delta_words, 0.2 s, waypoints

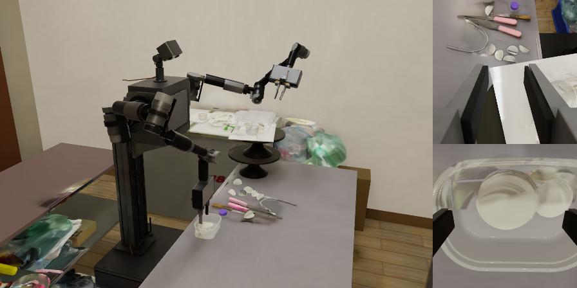R -54 864 1456, 0 100 0, 31 0 95, 70. L 319 453 1949, -35 80 -48, -90 -14 41, 22. Camera 941, 0 34 94, 100 0 0

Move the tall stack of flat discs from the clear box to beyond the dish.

R right 1 down 2 tipaway 0 close 1 L right 0 open 1
